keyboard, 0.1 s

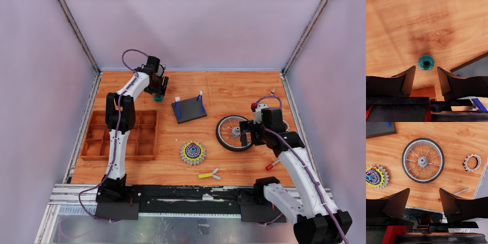R 279 786 392, -11 78 62, 99 0 17, 87. L -157 890 718, 11 88 46, 97 0 -24, 66. Camera 936, -2 86 51, 100 2 0

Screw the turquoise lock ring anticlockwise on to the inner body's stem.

L> f1 x1
